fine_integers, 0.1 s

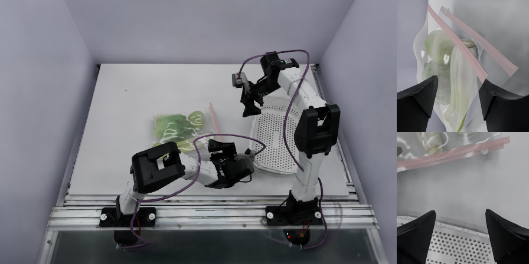R 394 -136 155, -2 69 -73, 100 0 -2, 69. L 258 -19 71, 93 -2 -37, -37 -26 -89, 55. Camera -196 51 972, 50 -1 -86, -1 -100 0
39376,-13628,15453,-17765,-17680,-6795,6914,25814,-1906,7064,-17108,13252,-11708,5515

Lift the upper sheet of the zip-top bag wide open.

39370,-13629,15452,-17769,-17669,-6770,6952,26288,-1943,10696,-16945,13160,-12602,5595
